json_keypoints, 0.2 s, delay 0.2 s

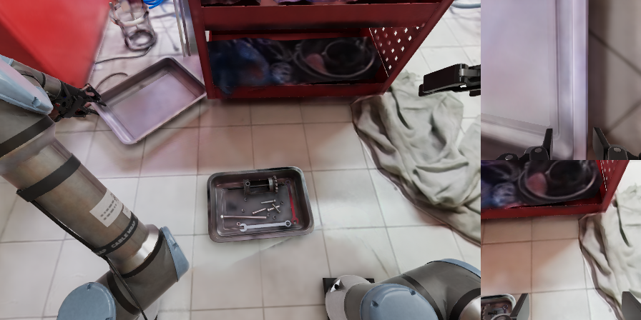R 376 -366 435, 48 -2 -88, -2 -100 1, 87. L 653 554 33, 28 -32 -91, -61 67 -42, 42. Camera 75 2 768, 44 1 -90, 0 -100 -1
{"right": {"points": [317.9, -363.5, 540.1, 376.7, -311.9, 434.5, 374.8, -419.2, 435.5]}, "left": {"points": [618.8, 591.9, 141.4, 633.8, 574.9, 19.6, 671.5, 533.4, 45.7]}}

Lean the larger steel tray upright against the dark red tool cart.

{"left": {"points": [602.2, 587.5, 150.8, 629.1, 559.4, 36.8, 642.1, 546.2, 44.9]}}
